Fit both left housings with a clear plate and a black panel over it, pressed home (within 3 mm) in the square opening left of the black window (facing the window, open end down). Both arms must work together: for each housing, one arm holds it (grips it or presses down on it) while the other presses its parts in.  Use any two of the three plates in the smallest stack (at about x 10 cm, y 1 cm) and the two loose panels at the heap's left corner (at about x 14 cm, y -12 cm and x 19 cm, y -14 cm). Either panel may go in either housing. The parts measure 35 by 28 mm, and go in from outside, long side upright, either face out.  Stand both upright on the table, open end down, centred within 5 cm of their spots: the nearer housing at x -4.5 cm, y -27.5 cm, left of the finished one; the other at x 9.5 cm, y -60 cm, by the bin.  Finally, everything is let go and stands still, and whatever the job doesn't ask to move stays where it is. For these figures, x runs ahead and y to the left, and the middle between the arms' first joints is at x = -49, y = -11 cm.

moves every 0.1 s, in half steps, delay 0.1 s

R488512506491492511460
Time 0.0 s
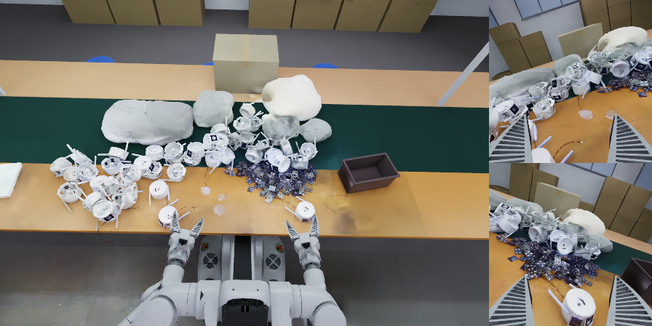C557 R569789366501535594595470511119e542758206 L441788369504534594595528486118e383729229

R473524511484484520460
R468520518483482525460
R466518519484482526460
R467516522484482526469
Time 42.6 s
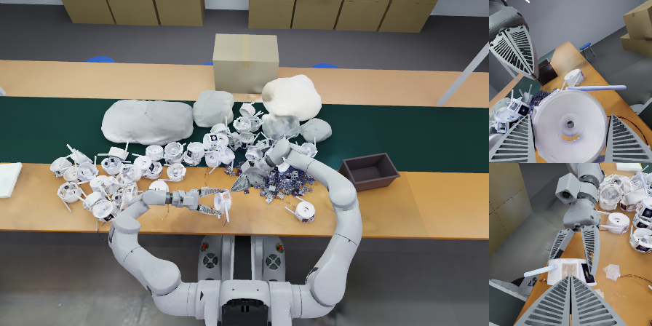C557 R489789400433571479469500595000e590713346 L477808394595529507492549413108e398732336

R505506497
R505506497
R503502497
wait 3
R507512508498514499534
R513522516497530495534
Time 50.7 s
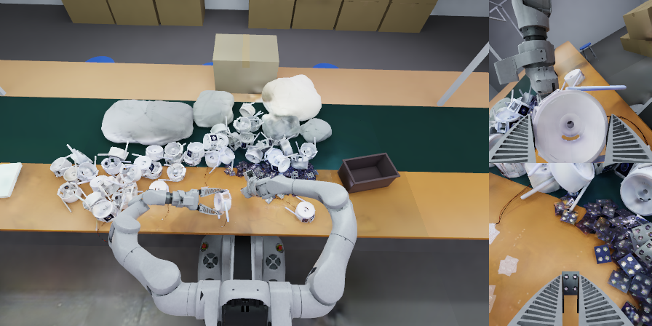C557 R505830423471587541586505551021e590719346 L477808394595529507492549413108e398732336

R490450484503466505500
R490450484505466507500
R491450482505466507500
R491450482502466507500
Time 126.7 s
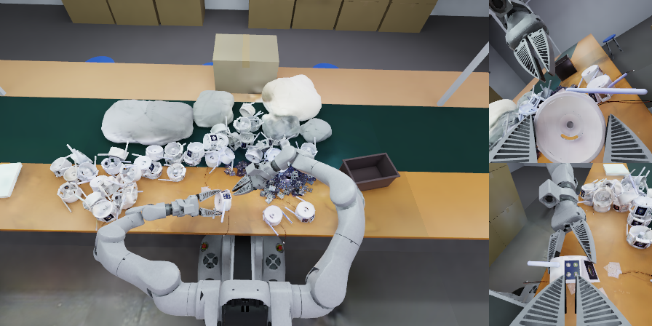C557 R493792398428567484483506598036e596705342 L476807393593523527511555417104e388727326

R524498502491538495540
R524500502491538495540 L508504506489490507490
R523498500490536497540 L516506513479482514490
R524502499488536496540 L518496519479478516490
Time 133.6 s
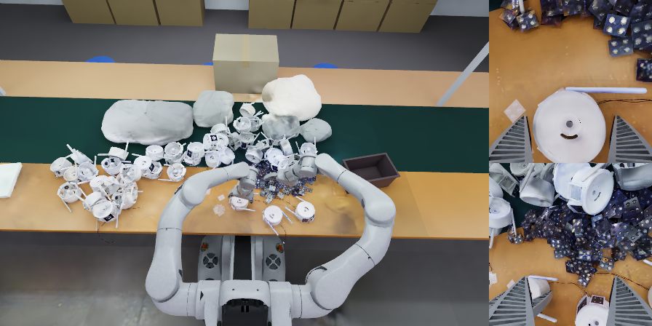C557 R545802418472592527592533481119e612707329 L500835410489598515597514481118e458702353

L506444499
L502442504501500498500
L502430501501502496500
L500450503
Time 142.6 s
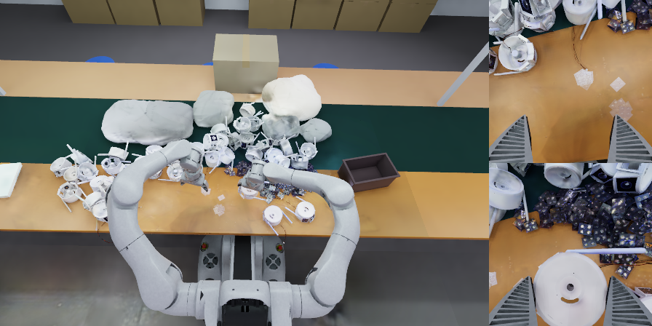C557 R515812416493595530596514477109e590712346 L442799410490598516597513481118e418672338

R572484510506506502490
R572484510506506502490
R572484510504506501490
R573486508504506501490e545480467
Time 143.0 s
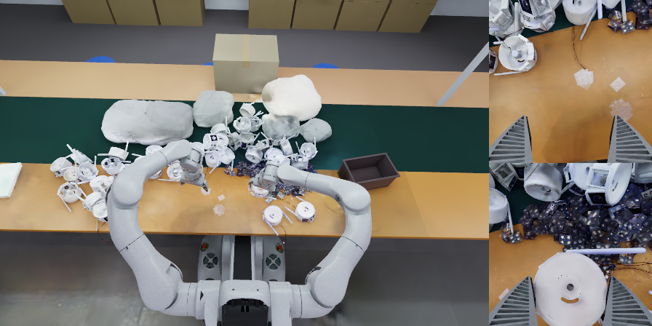C557 R529810418493594533595516474109e600710340 L442799410490598516597513481118e418672338

R573486508504504501490e545478464
R571482511506504502490
R569484510506504502490
R570490506502506501490
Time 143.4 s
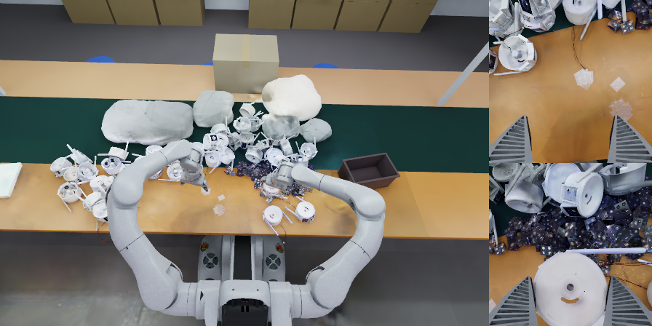C557 R544808419494593536594518471109e609708333 L442799410490598516597513481118e418672338

R572492507
R573494508502504501490
R575496506502506501490
R575498506502506501490e522490469
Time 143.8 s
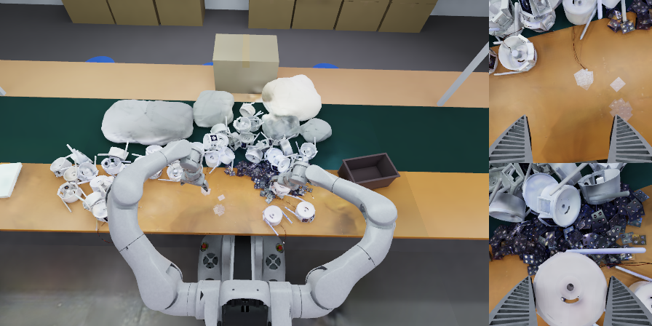C557 R558808419494593536593518469109e614708326 L442799410490598516597513481118e418672338

R572498507e519488474
R570490513500504500490
R573496508498506499490
R573502505
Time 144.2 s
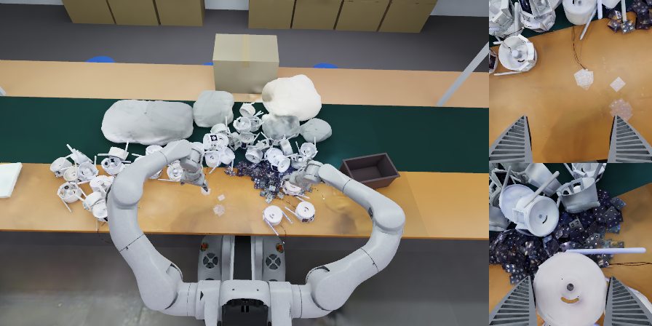C557 R573808420496593536592518466109e618707321 L442799410490598516597513481118e418672338

R572506504497504500490
R574508504497506500490
R574508504497504500490
R572512500496504499490
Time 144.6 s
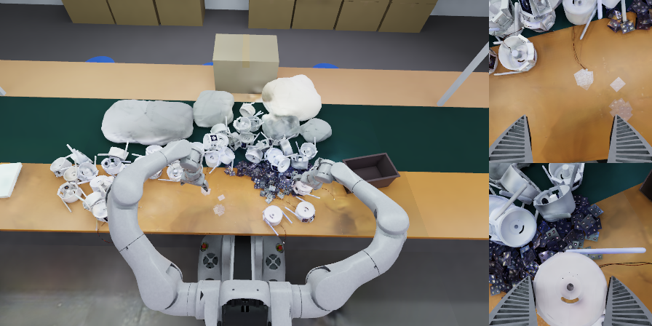C557 R587809421496594534591517463109e620709319 L442799410490598516597513481118e418672338

R575514499494504498490
R572516500494504498490
R571518501496504499490
R571522498494504501490
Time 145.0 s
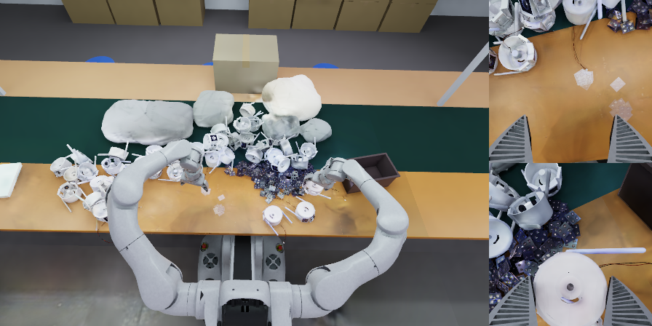C557 R602812422498595532590515460109e619710319 L442799410490598516597513481118e418672338

R559520497494502498490
R555530499494502498490
R555540499
R549552496496502499490
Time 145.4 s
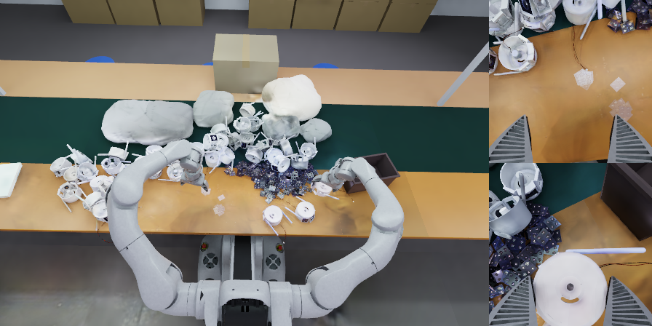C557 R614817422499596529590514458109e618712322 L442799410490598516597513481118e418672338

R535558495
R517538495
R508536496
R506540499
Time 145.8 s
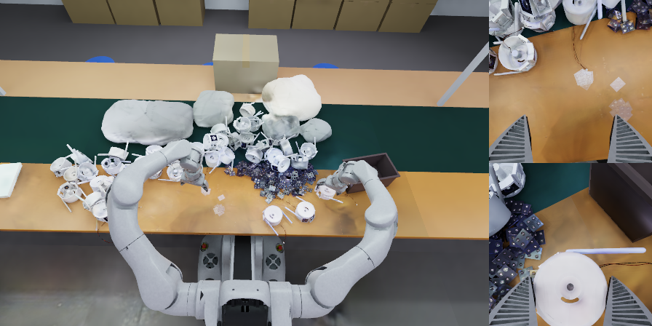C557 R619825422499596528590513457109e616716324 L442799410490598516597513481118e418672338

R507542498
R506528499
R506522499
R504522501
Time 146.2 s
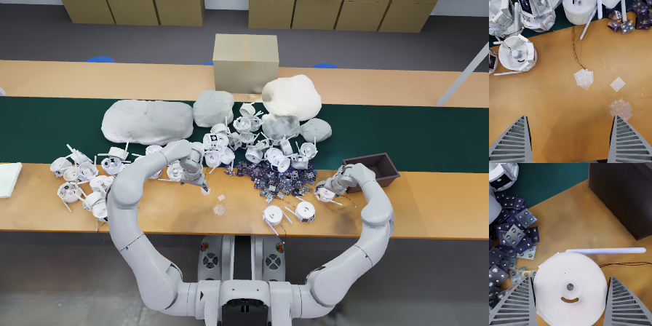C557 R620831421499596527590513457109e615719325 L442799410490598516597513481118e418672338

R504520501
R504518501
R503514500
R503512500
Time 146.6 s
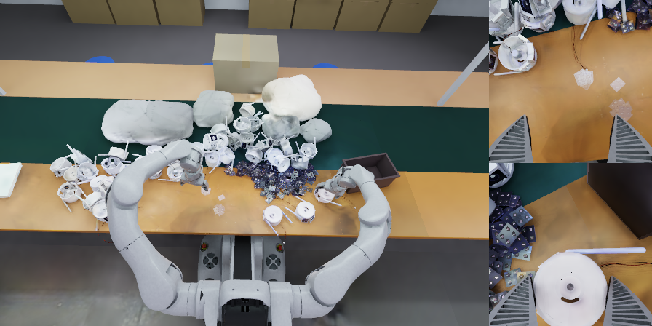C557 R620835421499596527590513457109e615721326 L442799410490598516597513481118e418672338

R503510500
R503512500
R502514501
R502510501
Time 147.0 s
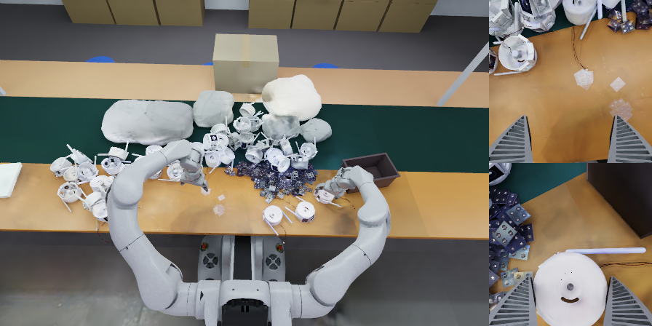C557 R620837421499596527590513457109e614722326 L442799410490598516597513481118e418672338

R502504501
hold
hold
R502500501500500500514
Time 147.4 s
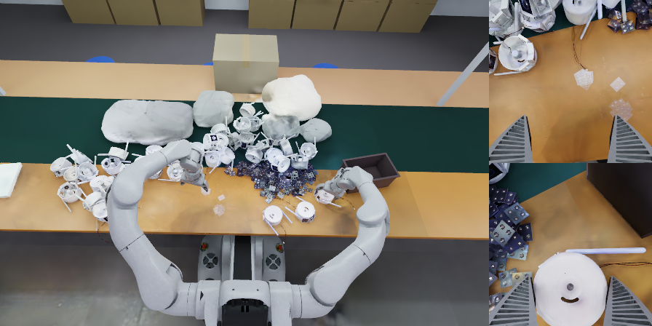C557 R620837421499596527590513457109e614722326 L442799410490598516597513481118e418672338

R500500500500500500512
R498500499500500500511
hold
hold
